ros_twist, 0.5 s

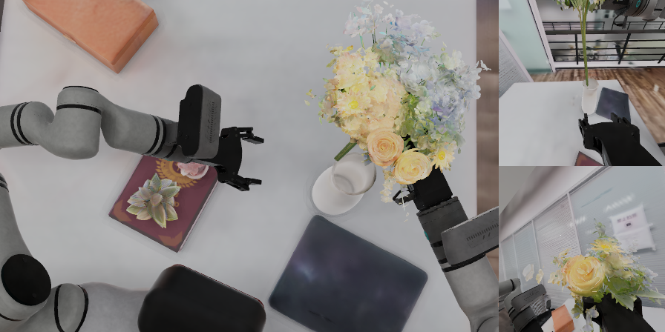R 415 -136 498, 69 73 2, 72 -67 -19, 53. L 319 21 289, 24 -66 -71, -94 -34 0, 64. Camera 133 -51 1344, 16 7 -98, 39 -92 0

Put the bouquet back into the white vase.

right_twist: {linear: {x: -0.041, y: 0.000, z: 0.010}, angular: {x: -0.15, y: -0.14, z: 0.07}}
right_gripper: {position: 0.012}
left_twist: {linear: {x: 0.000, y: 0.000, z: 0.000}, angular: {x: 0.00, y: 0.00, z: 0.00}}
left_gripper: {position: 0.064}
